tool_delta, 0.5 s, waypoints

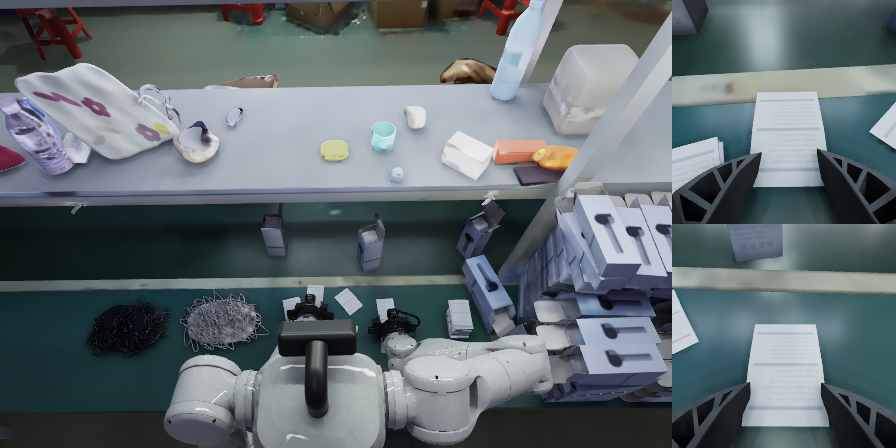R 147 1280 501, -5 68 74, 100 0 6, 51. L -98 1280 557, 5 69 72, 100 0 -6, 51. Camera 1290, -1 82 57, 100 2 0

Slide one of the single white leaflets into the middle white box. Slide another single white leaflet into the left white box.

R549500483513517441460 L546493480500520555459
